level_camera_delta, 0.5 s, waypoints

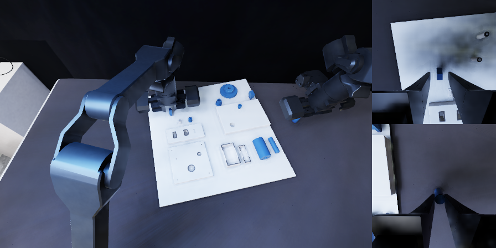R 337 491 334, -4 98 22, 98 -1 19, 13. L -73 503 370, -2 98 20, 99 0 12, 29. Camera 538, -3 85 53, 100 4 0

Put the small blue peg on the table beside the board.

R501500500500500500520 L500501499500500500471
